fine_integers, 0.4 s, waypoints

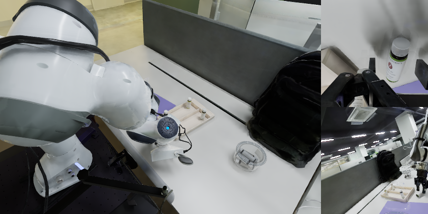R 372 -124 28, 25 42 -87, -85 53 1, 52. Camera 43 -510 753, 47 54 -70, 75 -66 0
37211,-12439,2811,-12933,23454,3518,5232

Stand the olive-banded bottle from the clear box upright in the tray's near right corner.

36940,-12341,1573,-12886,23266,3404,5161
